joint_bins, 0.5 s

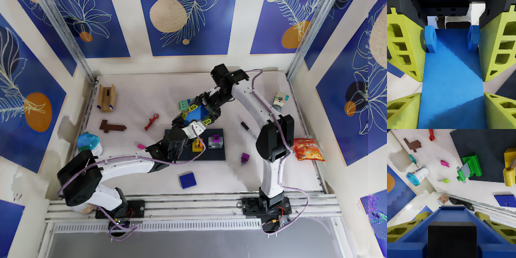R joints 25 113 110 -75 -47 53, 323 -22 217, -18 73 -66, -45 -66 -60, 60. L joints -57 83 43 25 -33 30, 308 1 203, 89 -38 -24, -44 -66 -60, 60. Camera -169 -15 949, 51 1 -86, -2 -100 -2

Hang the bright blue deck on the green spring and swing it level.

128 128 128 128 128 128 53 128 128 128 128 128 128 70
